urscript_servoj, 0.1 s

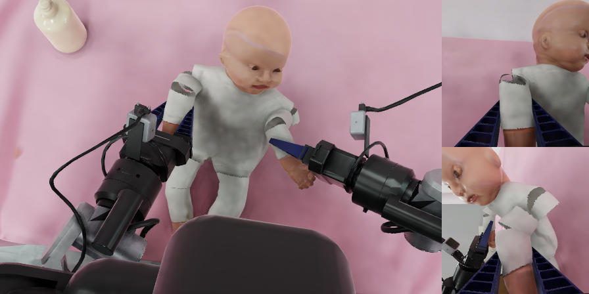R joints -32 -74 68 -112 -2 -18 39, 306 -71 158, 36 85 -38, -5 -39 -92, 42. L joints 24 21 -27 -135 -15 32 58, 347 113 164, 89 -26 -37, -21 -96 18, 42. Camera 138 8 1126, 15 2 -99, 15 -99 0
servoj([-0.5665, -1.2891, 1.1880, -1.9565, -0.0419, -0.3114, 0.6775]) # right
rq_move(151) # right
servoj([0.4161, 0.3613, -0.4730, -2.3627, -0.2629, 0.5607, 1.0157]) # left
rq_move(152) # left

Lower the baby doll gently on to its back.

servoj([-0.8473, -1.2832, 1.3896, -1.8523, -0.0605, -0.3370, 0.9462]) # right
rq_move(255) # right
servoj([0.2111, 0.3000, -0.4526, -2.3678, -0.1736, 0.8867, 1.0574]) # left
rq_move(255) # left
